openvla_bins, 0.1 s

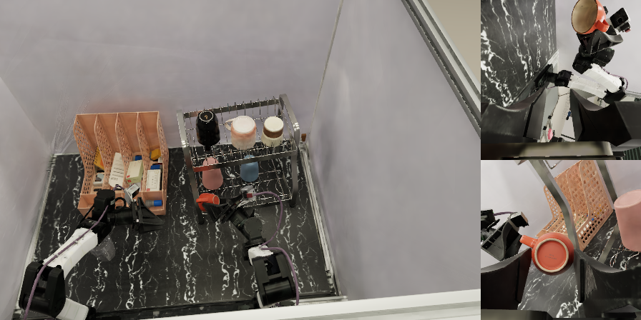R -99 144 1343, -68 -70 22, 48 -21 85, 60. L -277 215 1316, 91 -3 41, 32 -57 -76, 33. Camera 1419, 0 -57 -82

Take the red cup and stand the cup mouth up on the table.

125 130 122 125 122 133 57 135 124 127 123 136 122 97
